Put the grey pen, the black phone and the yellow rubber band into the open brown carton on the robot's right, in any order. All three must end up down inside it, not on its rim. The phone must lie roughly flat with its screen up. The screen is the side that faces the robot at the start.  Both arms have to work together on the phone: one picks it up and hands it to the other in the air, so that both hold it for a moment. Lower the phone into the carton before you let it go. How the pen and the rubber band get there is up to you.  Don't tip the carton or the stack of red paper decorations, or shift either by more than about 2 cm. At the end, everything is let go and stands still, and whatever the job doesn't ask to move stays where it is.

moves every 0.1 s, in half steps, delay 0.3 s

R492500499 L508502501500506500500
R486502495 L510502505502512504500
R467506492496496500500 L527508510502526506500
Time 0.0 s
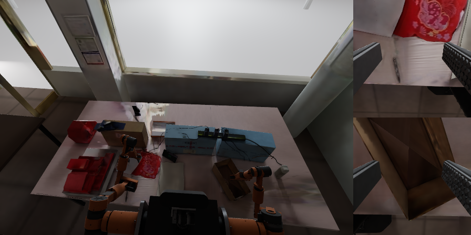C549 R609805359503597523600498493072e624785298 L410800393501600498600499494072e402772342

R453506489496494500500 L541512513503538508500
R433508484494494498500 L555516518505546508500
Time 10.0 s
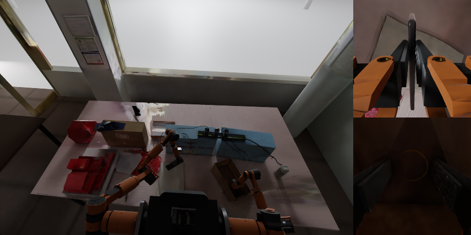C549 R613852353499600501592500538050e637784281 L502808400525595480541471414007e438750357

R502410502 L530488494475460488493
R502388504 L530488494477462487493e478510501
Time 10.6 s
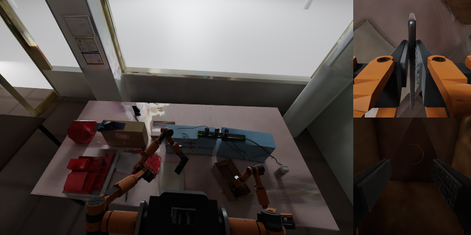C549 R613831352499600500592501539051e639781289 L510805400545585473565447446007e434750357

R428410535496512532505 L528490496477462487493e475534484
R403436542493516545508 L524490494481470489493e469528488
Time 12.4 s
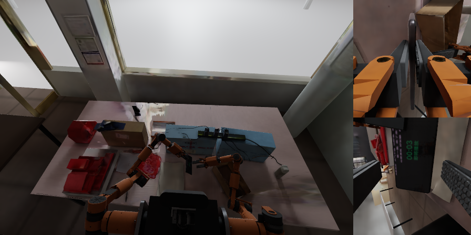C549 R527798385413549505549587497070e586785310 L518801400569569478570429496007e422760354

hold
hold
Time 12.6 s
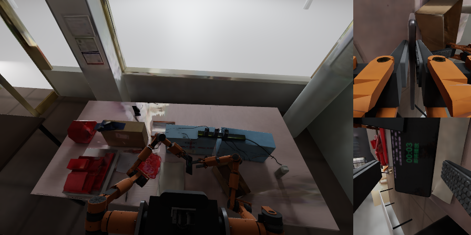C549 R527799385413549506549587497070e586785310 L519801399569569478570429496007e422760354

hold
hold
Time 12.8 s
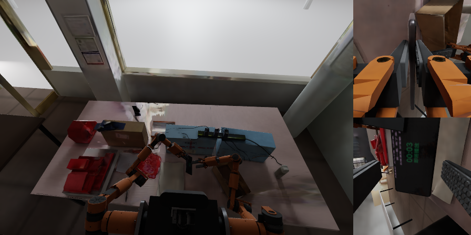C549 R527799385413549506549587497070e586785310 L518801400568569478571429496007e421759354

hold
hold
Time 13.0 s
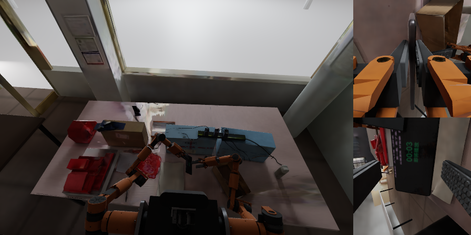C549 R527799385413549506549587497070e586785310 L518801400569569478570429496007e421759354

hold
hold
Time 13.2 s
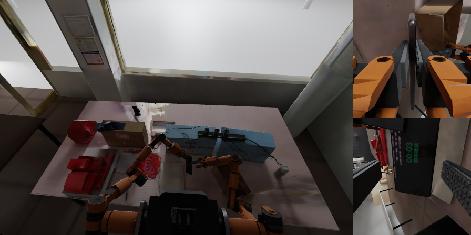C549 R527799385413549506549587497070e586785310 L519801399569569478570429496007e421759354

R490514499
R482526495500502498500
R474524496
R470518500
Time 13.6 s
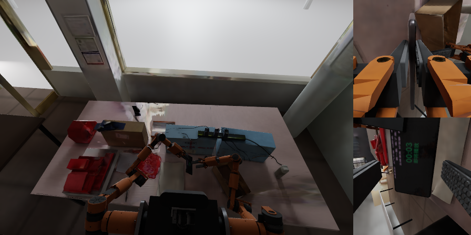C549 R526800385413549506549587497070e585785309 L519801399569569478570429496007e421759354

R472514502
R476512502
